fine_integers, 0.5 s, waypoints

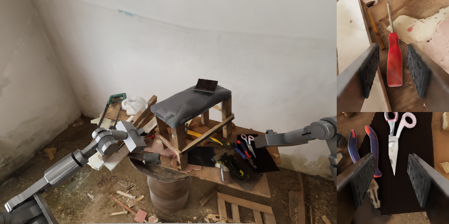R 556 -452 106, 51 4 -86, 7 -100 -1, 36. L 666 122 39, 56 -48 -68, -78 -57 -24, 31. Base. Head 0 40. Camera 57 2 732, 77 0 -64, 0 -100 0
55612,-45177,10636,-30033,-1058,-8173,3644,66563,12175,3946,23832,-13659,11775,3071,0,0,0,2,6983

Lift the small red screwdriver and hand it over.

55610,-45180,10636,-30020,-1082,-8194,3635,66966,11693,3845,23875,-13633,11975,2943,0,0,0,-1,6960
